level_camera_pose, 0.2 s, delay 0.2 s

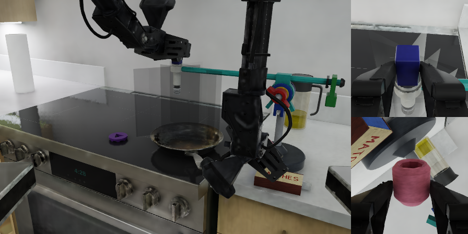R 209 307 669, 39 40 83, -60 -57 56, 39. L 2 124 875, 42 27 87, 90 0 -44, 24. Camera 397, 0 33 94, 100 0 0
R552577417539540583440443556039 L500531469542527587590500456024

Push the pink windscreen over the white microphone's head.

R534571434492546588513413547027 L500531469542527587590500456011
